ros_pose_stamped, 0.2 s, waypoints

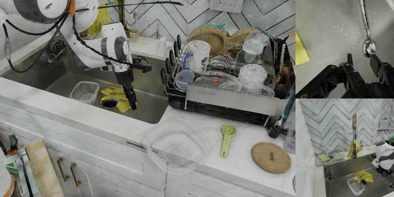R 515 229 -127, 6 -28 -96, -21 -94 26, 36. Camera 166 -468 562, 40 65 -64, 85 -52 0
pose: {position: {x: 0.5148, y: 0.2288, z: -0.1272}, orientation: {x: 0.985, y: -0.099, z: 0.044, w: 0.137}}
gripper: {position: 0.0357}

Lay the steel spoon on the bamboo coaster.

pose: {position: {x: 0.5229, y: 0.2116, z: -0.1325}, orientation: {x: 0.986, y: -0.047, z: 0.062, w: 0.150}}
gripper: {position: 0.0364}
